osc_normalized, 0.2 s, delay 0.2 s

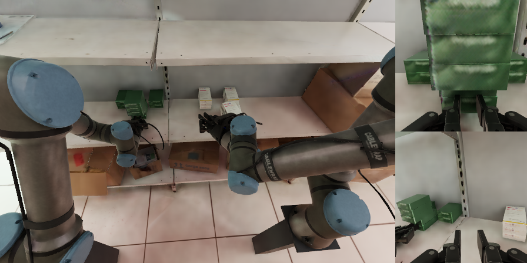R 439 -91 178, 87 45 -18, 44 -89 -10, 25. L 588 252 26, 99 1 -16, 1 -100 -1, 25. Camera -111 -4 748, 63 -8 -77, -7 -100 4

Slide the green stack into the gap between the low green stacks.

[-0.005, -0.058, 0.018, 0.000, 0.000, 0.000, 0.42, 0.071, -0.001, -0.003, 0.000, 0.000, 0.000, 0.42]
